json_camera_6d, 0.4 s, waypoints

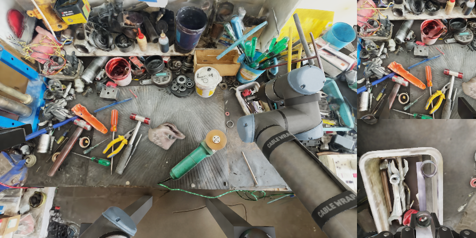R 325 -91 752, -3 3 100, -96 26 -3, 22. L -368 19 380, 3 -22 97, 100 1 -3, 88. Camera 795, -1 -28 -96
{"right": {"position": [0.325, -0.091, 0.752], "rotation": [0.264, 0.964, -0.026, -0.964, 0.263, -0.034], "gripper": 0.022}, "left": {"position": [-0.368, 0.019, 0.380], "rotation": [0.006, -0.975, -0.223, 1.000, 0.012, -0.027], "gripper": 0.088}}

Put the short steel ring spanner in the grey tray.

{"right": {"position": [0.330, -0.088, 0.786], "rotation": [0.264, 0.962, -0.069, -0.964, 0.261, -0.051], "gripper": 0.000}, "left": {"position": [-0.368, 0.019, 0.380], "rotation": [0.006, -0.975, -0.223, 1.000, 0.012, -0.027], "gripper": 0.088}}
